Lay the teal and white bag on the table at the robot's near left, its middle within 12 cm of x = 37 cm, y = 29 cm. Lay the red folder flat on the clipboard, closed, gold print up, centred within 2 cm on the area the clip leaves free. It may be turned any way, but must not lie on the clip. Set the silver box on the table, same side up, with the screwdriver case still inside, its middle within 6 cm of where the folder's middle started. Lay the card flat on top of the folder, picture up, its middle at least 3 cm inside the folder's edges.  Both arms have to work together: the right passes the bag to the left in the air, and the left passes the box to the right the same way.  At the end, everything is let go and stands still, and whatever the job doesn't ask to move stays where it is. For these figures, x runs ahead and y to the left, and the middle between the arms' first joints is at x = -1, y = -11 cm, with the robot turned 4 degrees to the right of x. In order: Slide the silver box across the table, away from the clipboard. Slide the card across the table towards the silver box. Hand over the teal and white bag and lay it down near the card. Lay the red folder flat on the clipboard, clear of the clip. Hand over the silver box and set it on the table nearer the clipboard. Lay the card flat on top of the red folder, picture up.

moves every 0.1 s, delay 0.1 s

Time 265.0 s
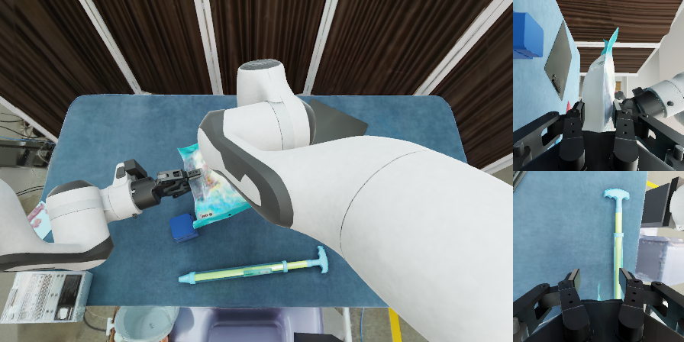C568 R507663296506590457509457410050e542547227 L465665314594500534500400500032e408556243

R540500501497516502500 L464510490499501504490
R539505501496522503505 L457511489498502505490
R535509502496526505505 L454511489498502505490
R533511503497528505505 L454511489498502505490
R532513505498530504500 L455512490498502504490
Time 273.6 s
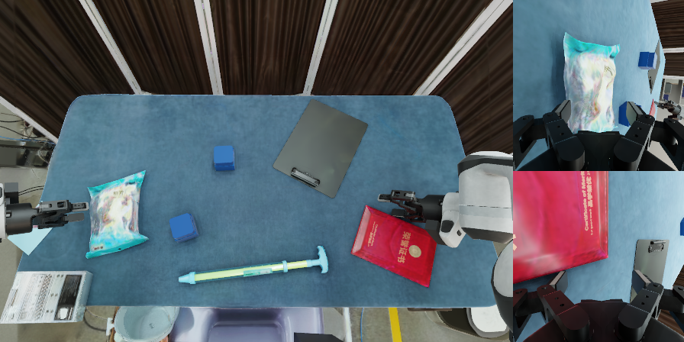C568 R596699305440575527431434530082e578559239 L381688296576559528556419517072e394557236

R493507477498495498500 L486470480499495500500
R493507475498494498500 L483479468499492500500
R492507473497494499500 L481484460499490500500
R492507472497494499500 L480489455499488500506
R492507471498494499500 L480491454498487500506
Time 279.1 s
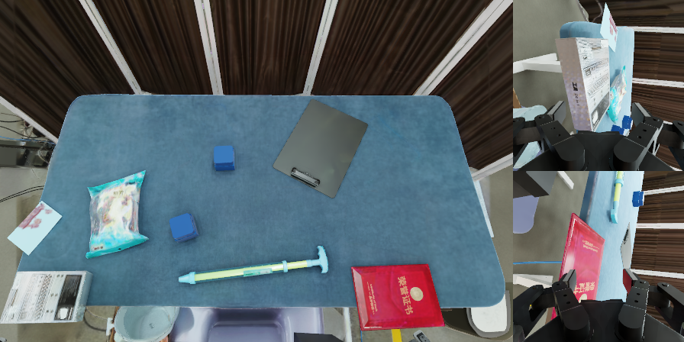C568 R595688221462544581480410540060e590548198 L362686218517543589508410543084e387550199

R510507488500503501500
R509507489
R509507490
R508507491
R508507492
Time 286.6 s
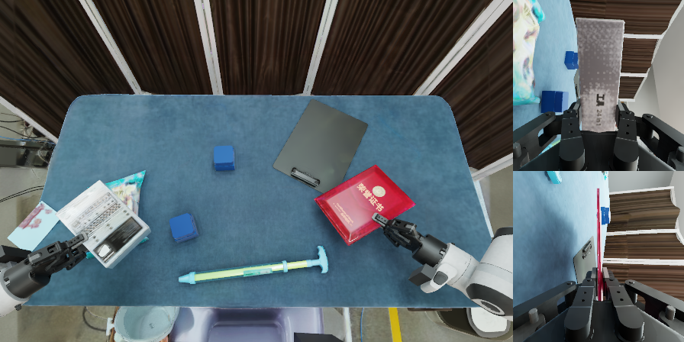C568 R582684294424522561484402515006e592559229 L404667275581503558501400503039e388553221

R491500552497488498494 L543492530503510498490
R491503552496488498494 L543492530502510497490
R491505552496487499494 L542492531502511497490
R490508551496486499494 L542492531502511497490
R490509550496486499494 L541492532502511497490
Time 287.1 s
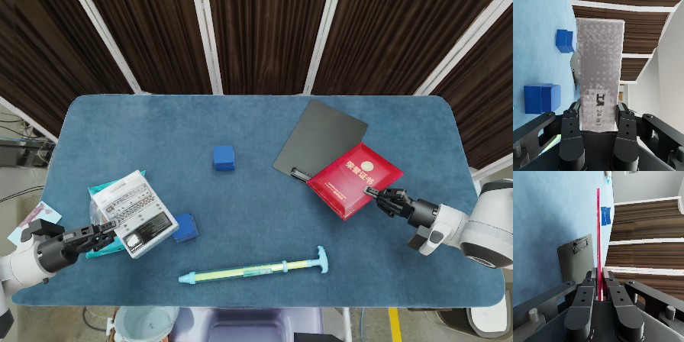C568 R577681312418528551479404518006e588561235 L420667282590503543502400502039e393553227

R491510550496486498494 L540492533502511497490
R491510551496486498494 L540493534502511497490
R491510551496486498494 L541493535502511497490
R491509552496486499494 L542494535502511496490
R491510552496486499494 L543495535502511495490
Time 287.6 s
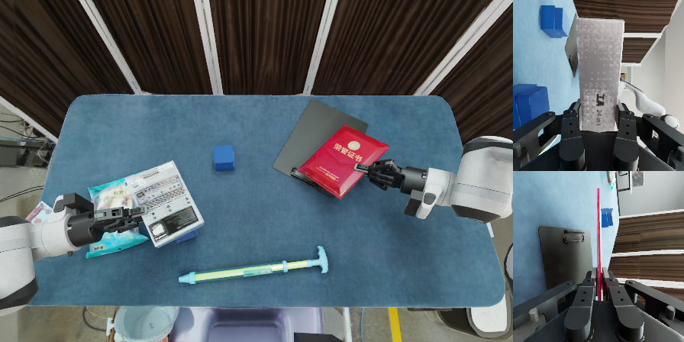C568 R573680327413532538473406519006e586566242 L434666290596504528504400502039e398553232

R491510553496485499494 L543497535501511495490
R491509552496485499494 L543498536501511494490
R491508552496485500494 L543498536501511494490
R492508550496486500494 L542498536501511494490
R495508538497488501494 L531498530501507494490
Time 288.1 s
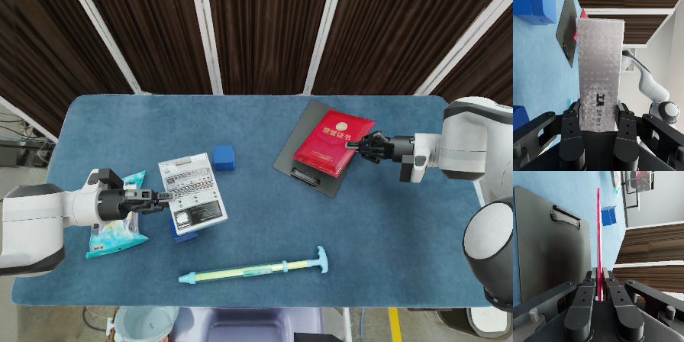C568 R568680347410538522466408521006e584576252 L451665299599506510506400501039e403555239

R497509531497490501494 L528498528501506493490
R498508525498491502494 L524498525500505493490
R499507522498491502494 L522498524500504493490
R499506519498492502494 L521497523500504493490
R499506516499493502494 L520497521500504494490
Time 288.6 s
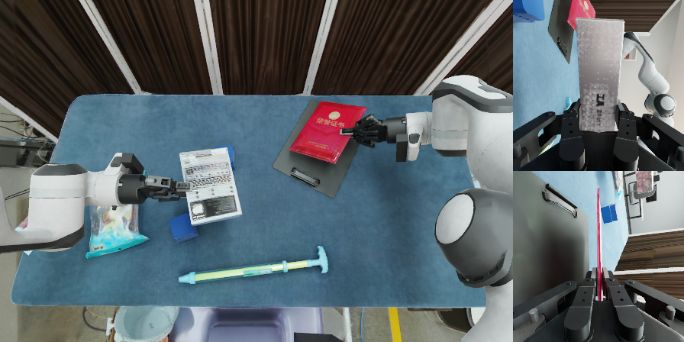C568 R566681357410540514463410521006e584586258 L460665304600505500505400501039e405558245

R499506512499494502494 L518497518501503494490
R499505509499495502494 L515497517501503494490
R499504507499495502494 L514497515500502494490
R499504506500495502494 L513497515500502494490
R499504504500495502494 L511497513500502494490
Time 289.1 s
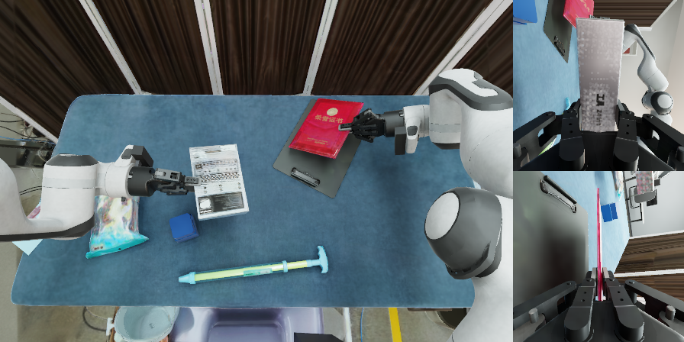C568 R566681361409541511462410521006e584591260 L465665308600505496505400501039e407560248

R499504503500496502494 L511497512500502494490
R499504502500496502494 L510497511500502494490
R499504501500496502494 L508497510500501494490
R499503500500496502494 L507497509501501494490
R500503502500497501494 L506497509501501494490
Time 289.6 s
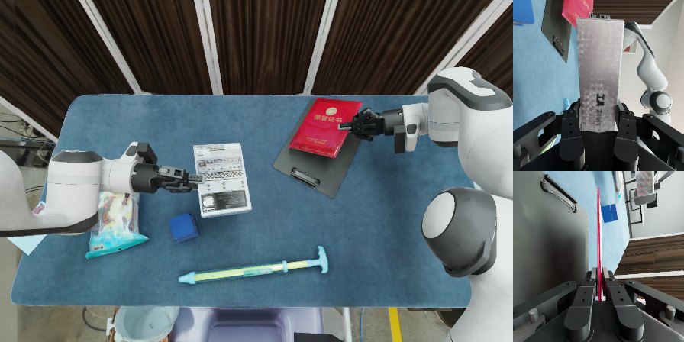C568 R565682361409540509462410520006e584592261 L467665309600505494505400501039e407561249

R502501503 L506497508501501494490
R503498503 L506497508501501494490
R503497502 L505497507500500494490
R502497501 L503496505500500495490
R500498500 L500496503500499496490
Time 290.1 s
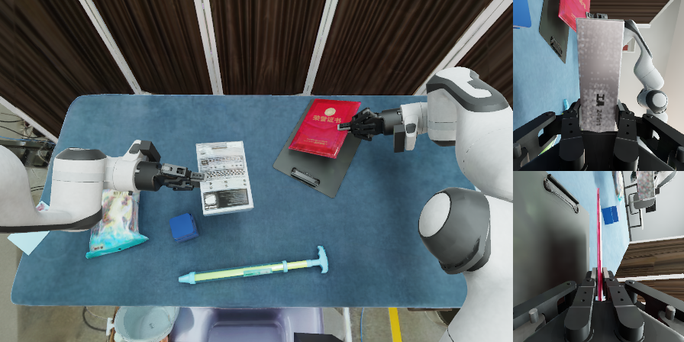C568 R566683362408540507462409519006e585596262 L468666310600503493503400501039e406563251

L499496502
R498500499 L498496501
R498500498 L498496501
L499497500
L500498499
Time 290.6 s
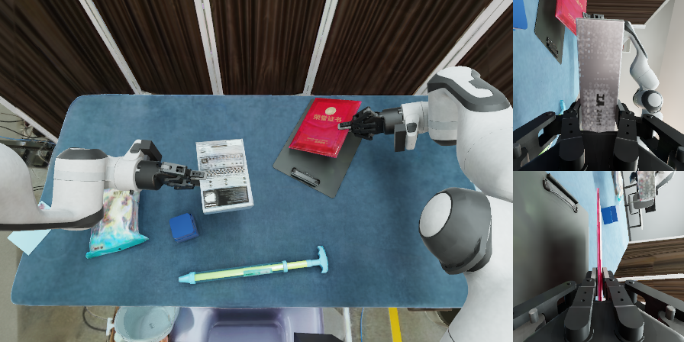C568 R566682362408539507462409519006e585596262 L468665311600500493500400501039e406564252

L501499498
L501499498
L501499497
L501499497
L501499497
L501499497
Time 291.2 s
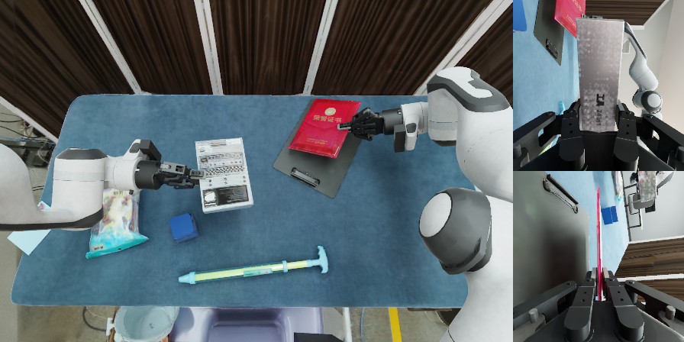C568 R566683362408539507463409520006e585596262 L468665312600499494499400501039e405564252

L500499498
hold
hold
hold
hold
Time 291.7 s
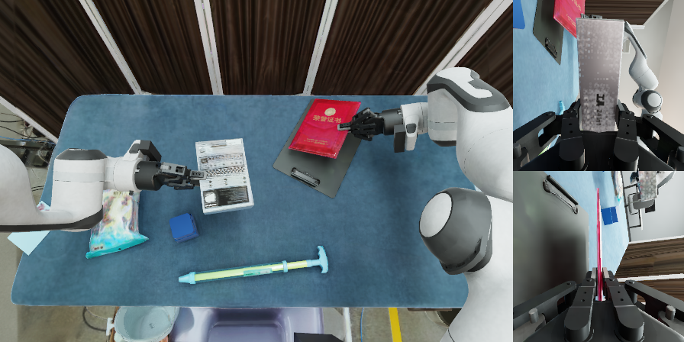C568 R565682361408539506463409520006e585595262 L468664311600499494500400501039e406563251

hold
R501504501 L500502501
R501508502 L500502501
R501515502 L500502501
R500523503 L500502501
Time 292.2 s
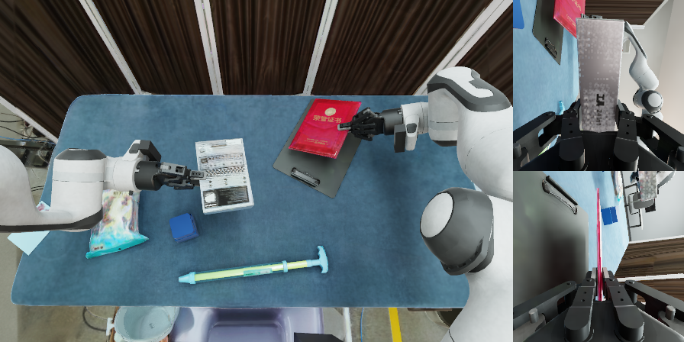C568 R565682361408540507462410520006e585595262 L468664311600500494500400500039e406563251

R502530503499500498494 L500502501
R504536503498500496494
R508536501496499490514
R511534501494499486514
R515529500491499482531
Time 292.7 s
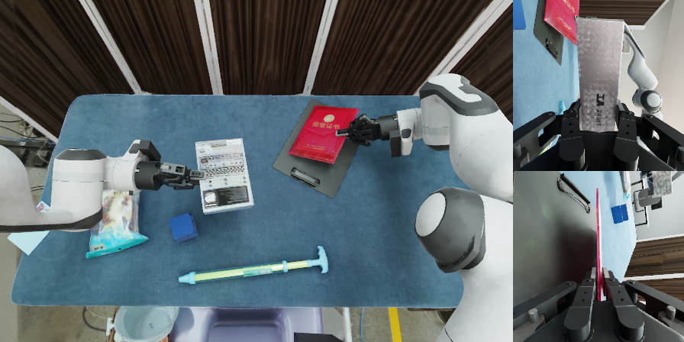C568 R566691360411545506458412523011e584597263 L468664311600500494500400500039e406563251

R516525499489499480523
R518518497490500481522
R519513495492500484514
R519505493494500490506
R520499489496501494500
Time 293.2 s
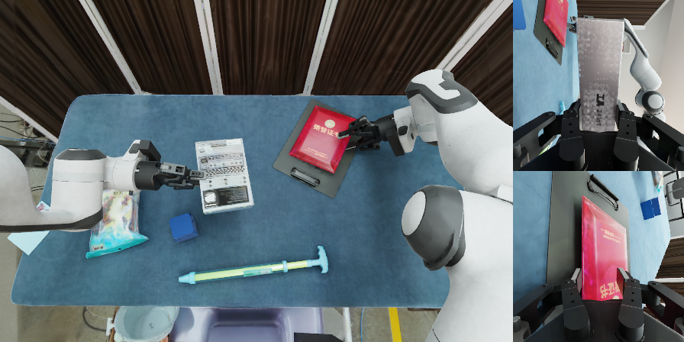C568 R571698359421562500441425530045e580596264 L468664311600500494500400500039e406563251

R520487488497501497500
R519475487
R513462486
R508454484499500502500
R495458480500500504500
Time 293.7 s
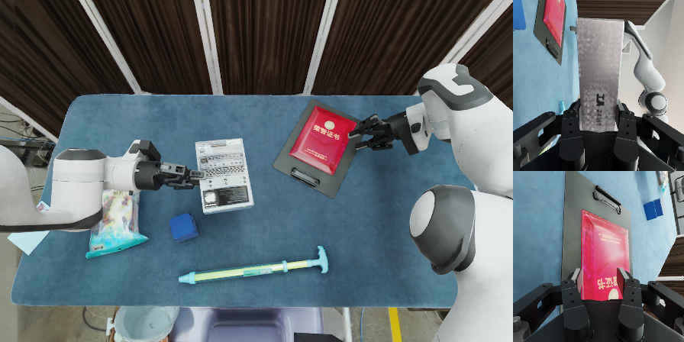C568 R578691356425566500437429531045e580590262 L468664311600500494500400500039e406563251

R485466476501500506500
R472478471502499509507
R462487469504499511507
R456491469506499513508
R455493470507500513500
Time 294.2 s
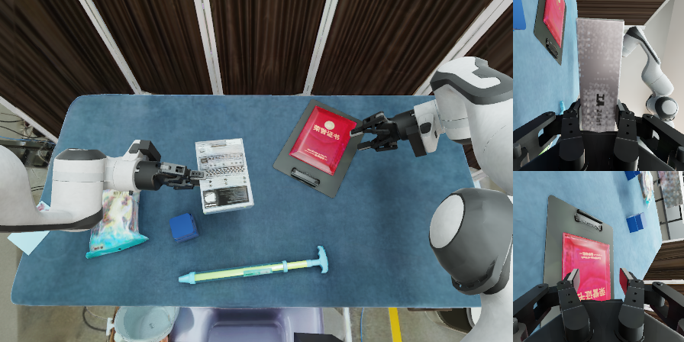C568 R574680350422562500441425530052e578578257 L468664311600500494500400500039e406563251

R456492472508501512506
R458491473509502512500
R459490474509502512508
R460490474509502511500
R460490475508502511507
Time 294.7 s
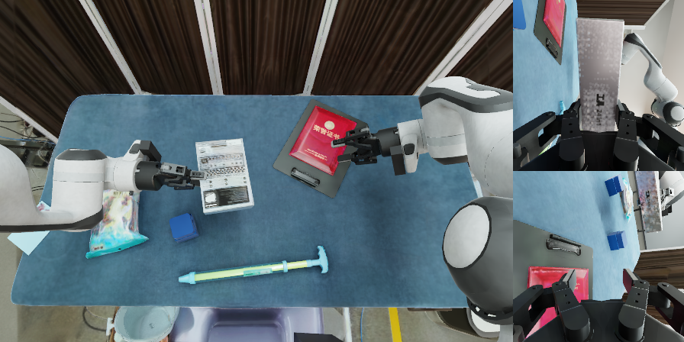C568 R556677338412548503454414523062e576569251 L468664311600500494500400501039e406563251

R460490475508502511500
R461490476508503511508
R461490477509503511500
R462490477509503511506
R462490478509502511500
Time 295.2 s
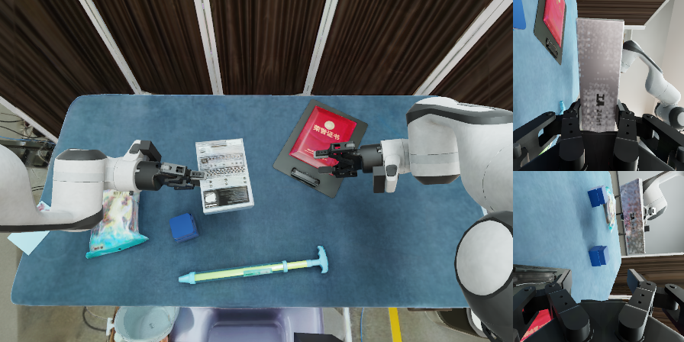C568 R542674328407536506465408516071e574564247 L468664311600500494500400501039e406563251

R462490478508502511506
R462489478508502511500
R462487479508502512506
R462486479509502513500
R461486483508502514506
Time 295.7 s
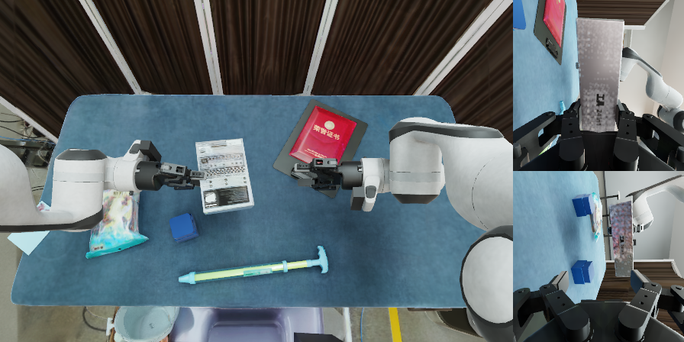C568 R525671317403523508478403508080e571560243 L468664311600500494500400501039e406563251

R463488487507502514500
R474490494506502512500
R477492501505503512500
R480494507504503512500
R481496510504503512500
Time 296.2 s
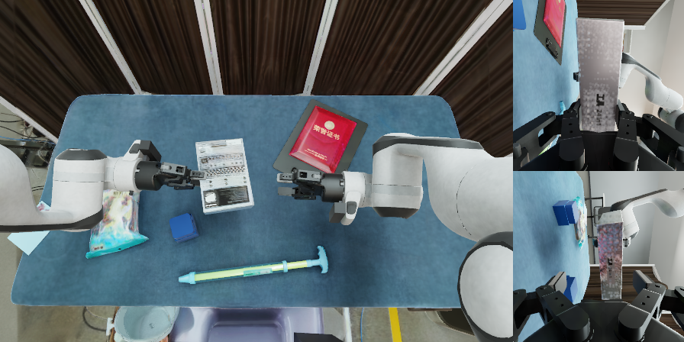C568 R513669310401511509489401503085e569559243 L468664311600500494500400501039e406563251

R483499511503502511500
R488501511503502509500
R490502512502502509500
R492502513502502508500
R491501514502502508500
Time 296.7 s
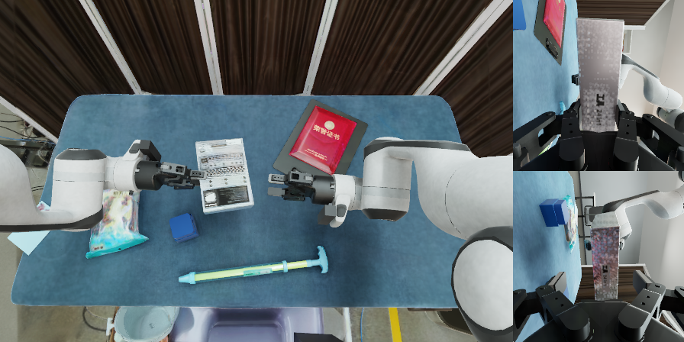C568 R507667310401503510497400501085e569561245 L468664311600500494500400501039e406563251

R491501515503502508500
R490501515503502509500
R492502516503502508500
R494503516502502507500
R497503516502502506500
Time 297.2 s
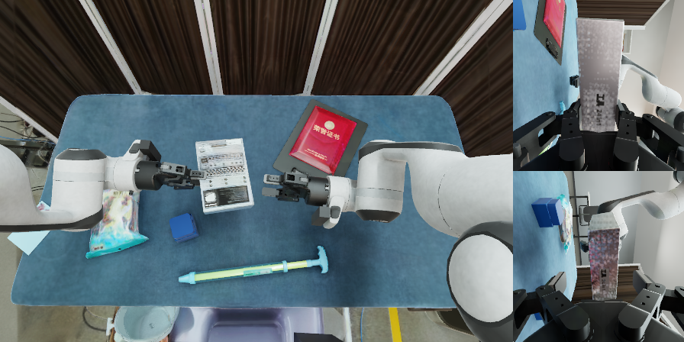C568 R503667309401499510502400501085e570562246 L468664311600500494500400501039e406563251

R499502516502502506500
R499501516502501505500
R500501516502501505500
R500501515502501505500
R500502513502501504500
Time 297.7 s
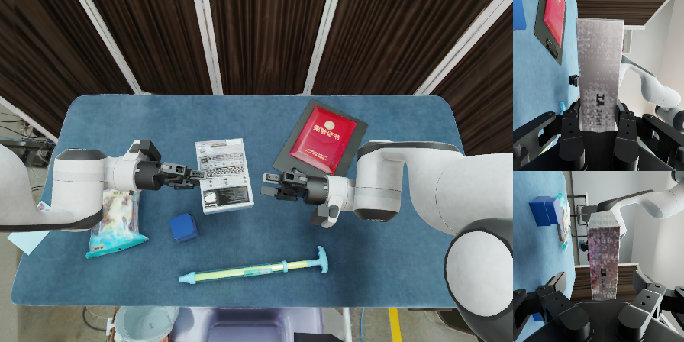C568 R503667311401497510503400500085e570564248 L468664311600500494500400501039e406563251

R500504509501501503500
R500503505
hold
hold
R501497499
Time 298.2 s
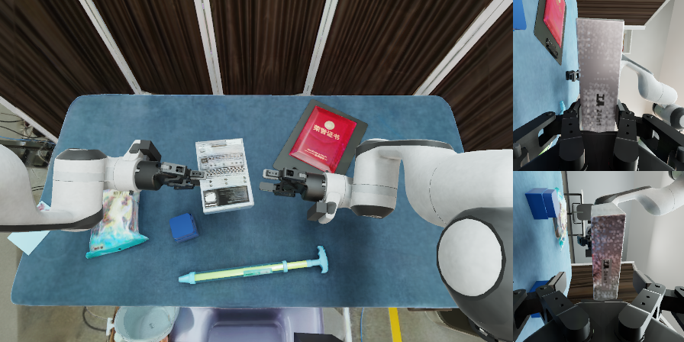C568 R503668314401493511507400499085e571567251 L468664311600500494500400501039e406563251

R501497498
R501497498
R500498498
R500498498
R500498497
R500498497
R500498497
R500499497
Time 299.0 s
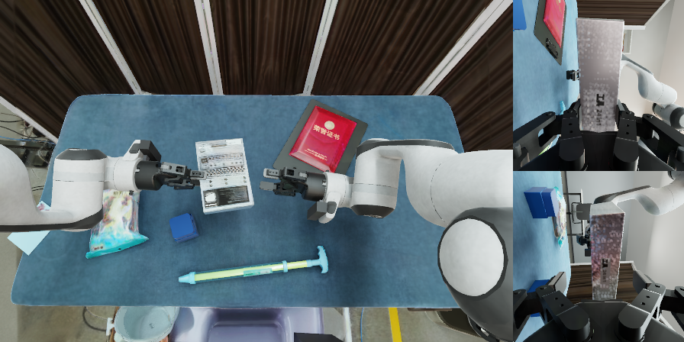C568 R503668314401493511507400498085e571567251 L468664311600500494500400501039e406563251

R500499497
R500500498
hold
hold
hold
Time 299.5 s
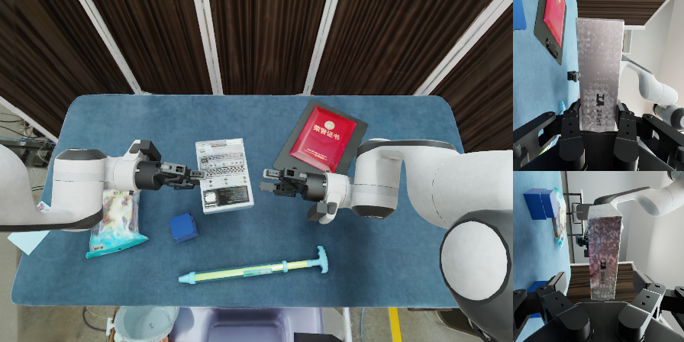C568 R503667313401493511507400498085e571566250 L468664311600500494500400501039e406563251

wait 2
R497502501
R494501501
R485501503
R476500504
R467500505
R461500506
R463500505
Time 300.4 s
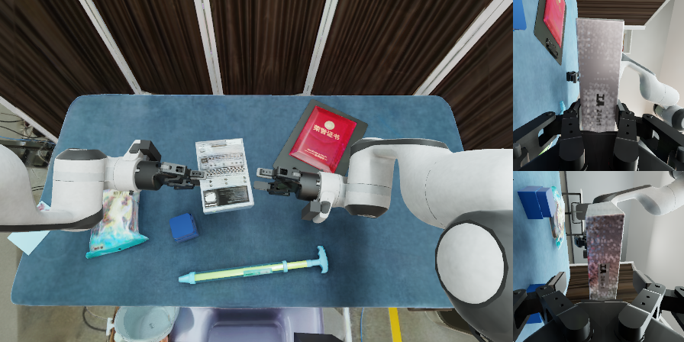C568 R497667314401493511507400499085e569566250 L468664311600500494500400501039e406563251

R469501505
R480501505500500499460
R489502505500501499460
R495502505500501500460
R497502505500501500460
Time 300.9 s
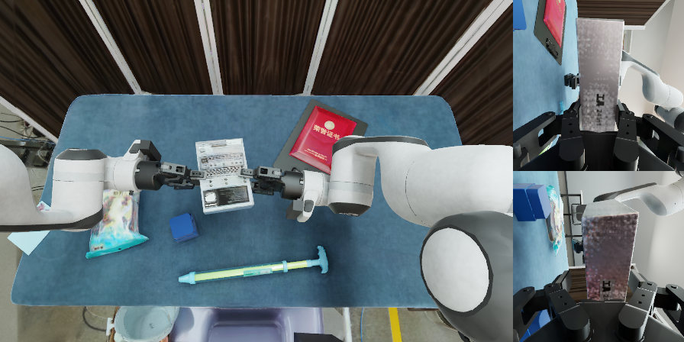C568 R488666314401493511507400499068e566566251 L468664311600500494500400501039e406563251

R497502505500501500460
R497502504501501500460
R497503503500500499460 L501498499
R497504503500500500461 L503495498
R497504503500500500462 L503495498501502499540
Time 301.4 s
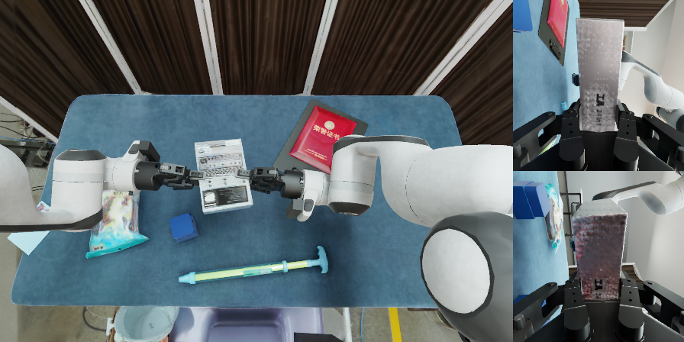C568 R488666314401493511507400499038e566566251 L467666311600501495501400501039e406564251

R497504503500500500462 L503495498501502499540
R497504502 L503495498501501499540
R497504502 L502498498500501500539
R497503502 L500501498500500501531
R498500502 L499503498500500501522
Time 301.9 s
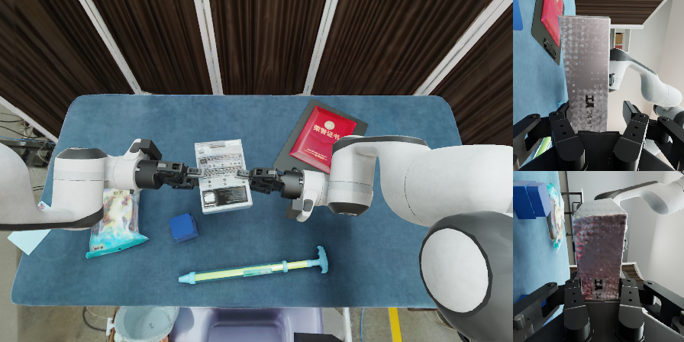C568 R488667315401494512506400500038e565566251 L469664311600499493499400500067e406564251

R499498502 L497504499500500502514
R501495502 L496505499500499502506
R503494502 L496505499
R503494501 L496505499
R503495500 L496505499
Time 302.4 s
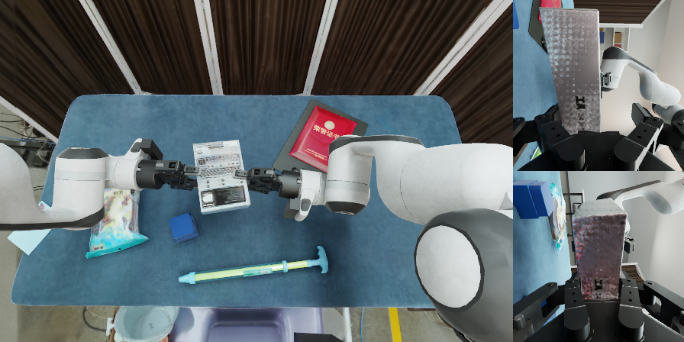C568 R487668315401494511506400500038e565567252 L469663311600498493498400500085e406564251

R503495499 L496505499
R503495499 L498504499
R502496499 L499502499
R502497498
R501498498
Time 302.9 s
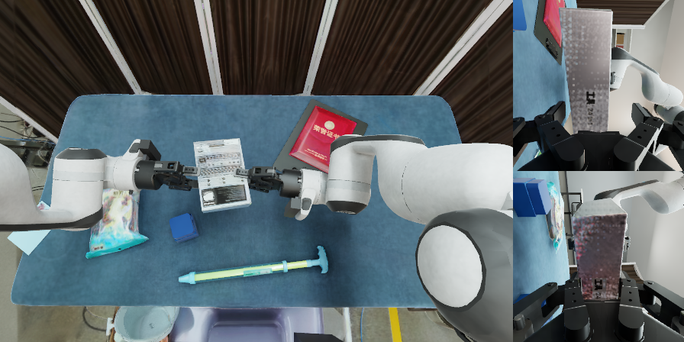C568 R487667316401493512507400499038e565567252 L468665311600500493500400501085e406564251

R500499498 L500499499
R503500497 L494499500
R505500497 L488499501
R514501495 L478499502
R522502494 L469499503
R532504490500500498490 L462498503
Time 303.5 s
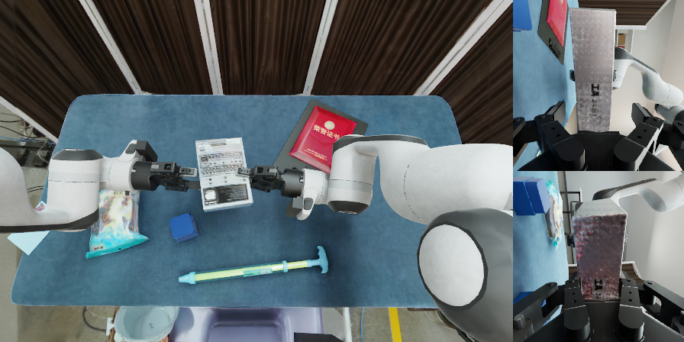C568 R489667316401492512508400499038e566567252 L465665311600501494502400501085e405563251

R538505487500501497490 L458496503500499499500
R543506483500502496490 L456495501499498500500
R545505480500502496490 L455495498499496500500
R545504479499502495490 L455494495499495501500
R545503478499502495490 L455494492498494502500
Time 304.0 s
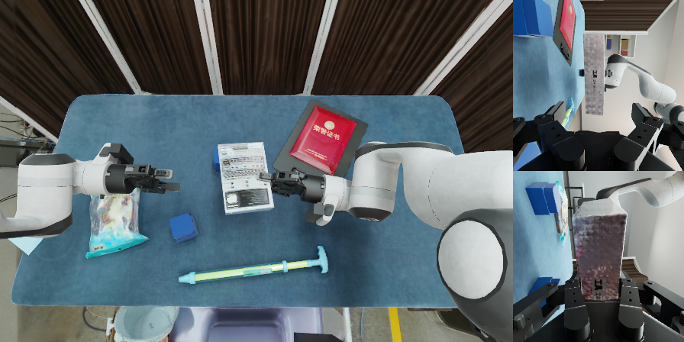C568 R504670314401494516505400499038e571566250 L449666310600505499505400501085e400563248

R544503478499502495490 L455494490498493503500
R544502478500502495490 L456493487498493503500
R543503478500502494490 L456493486498493503500
R543503478500502494490 L456493486498493503500
R543503479499502495490 L456493487498493503500
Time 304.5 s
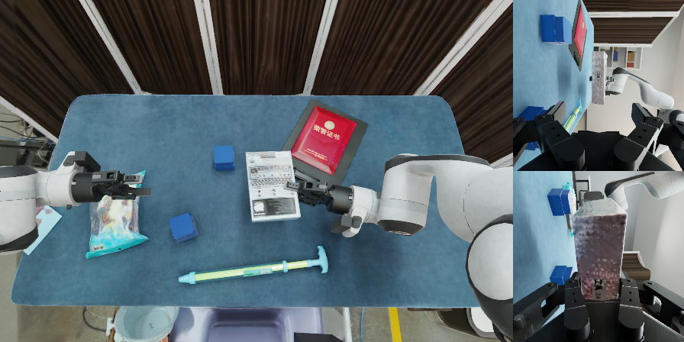C568 R522672309402500521500400499038e577564246 L431666307599511509511401502085e397560242

R544503479499502495490 L457493487498493503500
R544504479499502495490 L457493487498493503500
R544504479499502495490 L457493487498492503500
R544504479499502495490 L457494488498492503500
R543504480500502495490 L457494488498492503500
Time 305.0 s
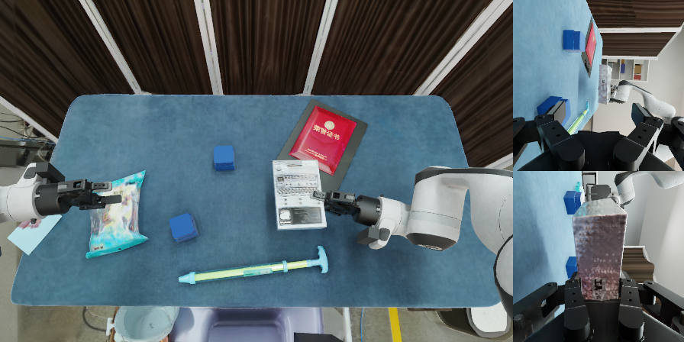C568 R537675304403504526496400500038e581563242 L415666302597518518517402505085e395557236

R543503480500502495490 L457495488498493503500
R543503481500502495490 L457496488497493503500
R544504481499502495490 L456496489497493503500
R544504482499502495490 L455496491497492504500
R545504483499502495490 L453497492497492504500
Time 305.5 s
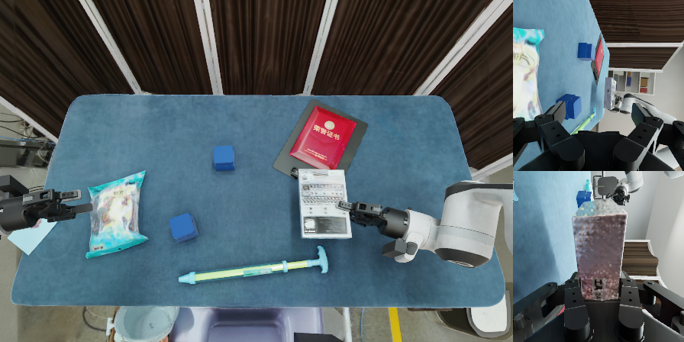C568 R556678297406510532490401501038e587563238 L396665296592524530523403508085e393555231

R546504484500501495490 L452497493497493504500
R546505485500501495490 L451498493497493504500
R547506486500501495490 L451499494497493505500
R547507486499501496490 L451502494497493504500
R547509485499501496490 L451504494497493504500
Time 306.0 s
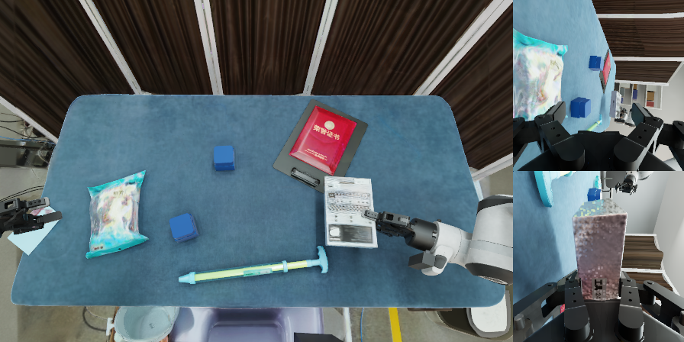C568 R573679292408516537484401502038e591563235 L379664292587530539528405512085e390554227

R547511485499501496490 L452509493496494503500
R547512485499501496490 L453515492496495503500
R547513485499501497490 L454522492496496502492
R548513485499501497490 L454527492496497501492
R548513485499501497490 L454530492496497500490
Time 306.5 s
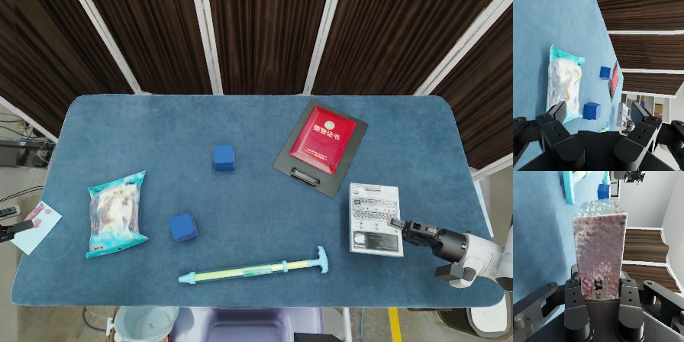C568 R590681287411520541479402504038e596564232 L363665286581536547532407516080e387555224

R548513485499501496490 L453532492497498500500
R543512487499500497490 L453532492497498500492
R538511489499500497490 L453531491498499500500
R527510492 L453530491498499500493
R518508495 L453530490499499500500
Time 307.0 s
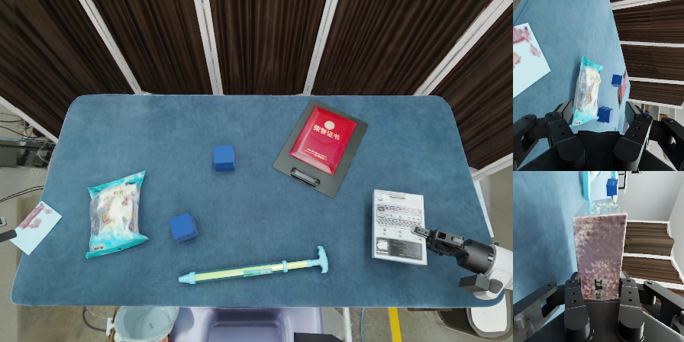C568 R606684283415524546475403505038e602567230 L347673281576540551533408522068e378562225

R510507496499497499490 L454529490499499500492
R505506498499497499490 L455529490499499499500
R503505498499497500490 L456528490500500499492
R503504498499497500490 L460526491500500498500
R503504498499497500490 L468522494
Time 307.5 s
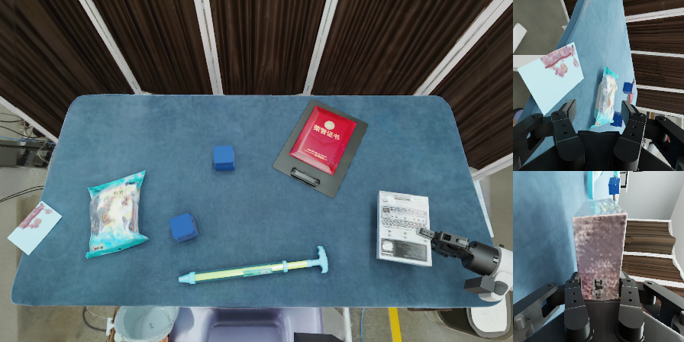C568 R608685282415525546475403505038e603569230 L331681276572544554535410526057e370570225

R503504498499497499490 L473520496500501498500
R503504498 L477518499
R502503499 L480515500500501498500
R501501499 L483513500
L486512501
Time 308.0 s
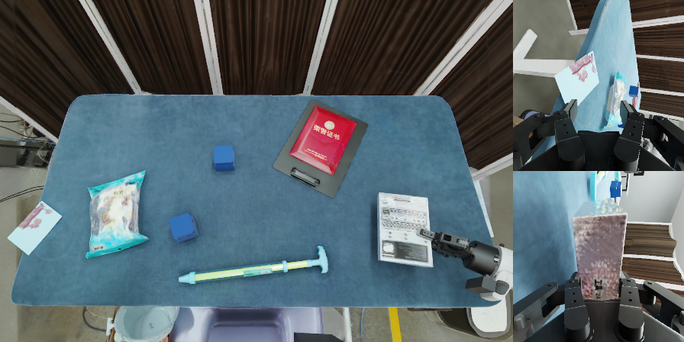C568 R609686282414525544474404505038e604570231 L322686273570545556536411527056e364577224

L488511501500501497495
L489511501500501497495
L490510502500501497500
L490510502500501497500
L492509502500501497500
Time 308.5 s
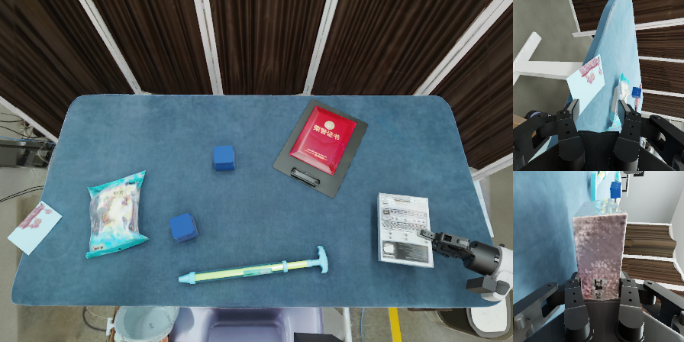C568 R609686281414525544474404505038e604570231 L318689271569546556537411527050e362580224

L494508503500501496500
L497506504500501496500
L498506504500501496500
L499505505500501496500
L499505505500501496500
